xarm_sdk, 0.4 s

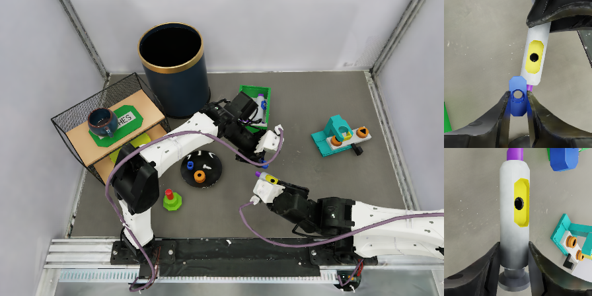R 162 -134 126, 73 32 -61, 68 -39 61, 32. L 233 -59 176, -28 -71 -65, -93 38 -1, 20. Camera -157 31 965, 48 3 -87, 1 -100 -3
right.set_servo_cartesian([162.0, -133.9, 126.0, 134.6, -30.3, 87.3])
right.set_gripper_position(310)
left.set_servo_cartesian([233.0, -59.4, 176.0, -179.0, -49.8, -113.0])
left.set_gripper_position(193)

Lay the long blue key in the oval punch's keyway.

right.set_servo_cartesian([162.0, -133.9, 126.1, 134.5, -30.4, 87.3])
right.set_gripper_position(0)
left.set_servo_cartesian([197.2, -92.7, 179.4, -182.8, -53.6, -120.8])
left.set_gripper_position(0)
